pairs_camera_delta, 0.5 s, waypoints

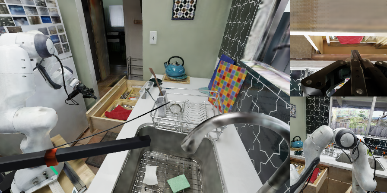R -403 12 1104, 80 58 14, 22 -50 84, 0. Camera 796, 0 -87 -49

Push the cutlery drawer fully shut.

position x=-60 y=+76 z=+9 rotation rx=+2.0 ry=-2.8 rz=+7.7 grip=-1
